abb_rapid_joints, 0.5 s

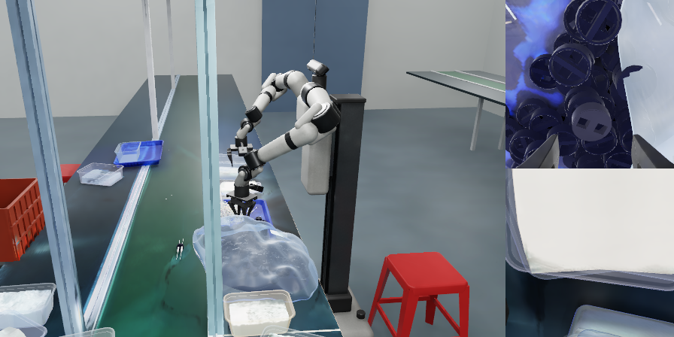R joints -53 74 -75 -142 -6 58 -57, 291 -181 130, -3 1 -100, 100 0 -3, 89. L joints -54 80 -74 -114 -29 -14 -56, 331 288 87, 0 0 -100, -71 70 0, 40. Camera 449 1797 833, -10 -93 -34, -99 10 0
T_ROB_R: MoveAbsJ [-53.5,74.2,-75.1,-142.4,-5.8,57.6,-57.4], vmax, fine, tool0;
T_ROB_R: g_MoveTo 89.1;
T_ROB_L: MoveAbsJ [-53.8,80.2,-74.1,-113.6,-29.4,-13.9,-55.9], vmax, fine, tool0;
T_ROB_L: g_MoveTo 39.5;

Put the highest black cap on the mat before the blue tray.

T_ROB_R: g_MoveTo 89.0;
T_ROB_L: MoveAbsJ [-53.5,80.1,-73.9,-113.0,-29.6,-14.4,-55.5], vmax, fine, tool0;
T_ROB_L: g_MoveTo 40.0;
